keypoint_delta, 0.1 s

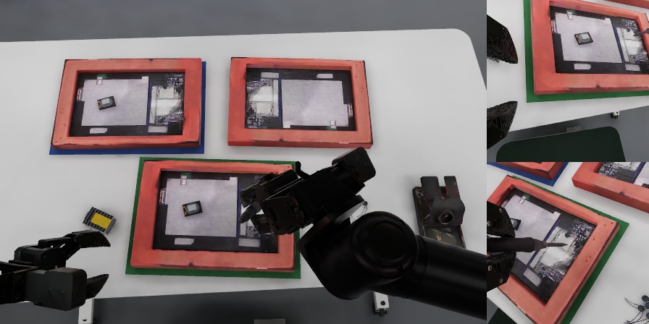R 24 743 221, -33 93 18, 45 32 -83, 19. L -232 792 143, 43 85 29, -4 34 -94, 50. Camera 859, 2 92 39, 100 -2 0

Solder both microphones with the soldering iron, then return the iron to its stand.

R522474491505503490490493523 L545498503503501498502497506
